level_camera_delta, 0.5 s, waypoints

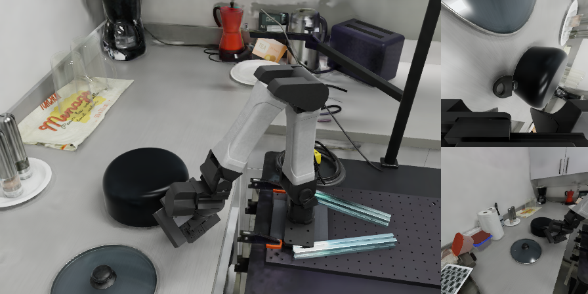R -67 795 855, -43 73 53, -56 -68 49, 74. Camera 884, 0 58 81, 100 0 0

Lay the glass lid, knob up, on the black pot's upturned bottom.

R428464417439514513499
